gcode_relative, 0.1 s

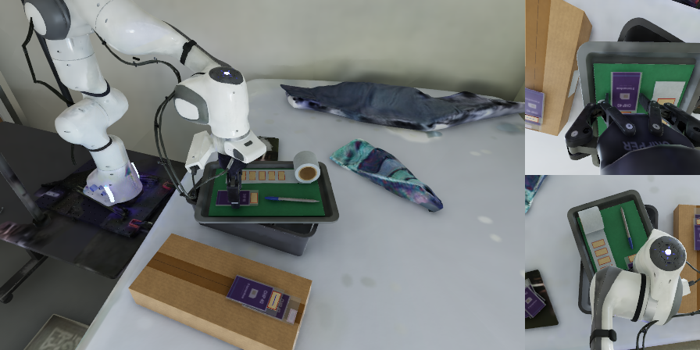R 542 -115 132, 0 0 -100, -33 94 0, 68. Camera 805 -671 714, -25 73 -64, 95 32 0

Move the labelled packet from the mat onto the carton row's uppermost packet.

G91 G1 X0.0 Y0.0 Z0.0 A0.0 B0.0 C0.0 S67.4
